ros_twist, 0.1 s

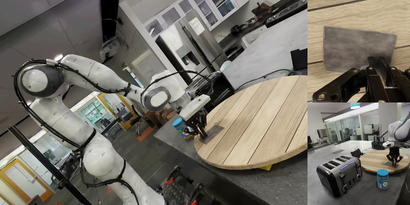R 377 -50 71, -3 3 -100, -100 9 3, 15. Camera 112 -680 432, 27 95 -15, 72 -30 -62

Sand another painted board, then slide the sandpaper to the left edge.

twist: {linear: {x: 0.040, y: 0.031, z: 0.000}, angular: {x: 0.00, y: 0.00, z: 0.06}}
gripper: {position: 0.014}
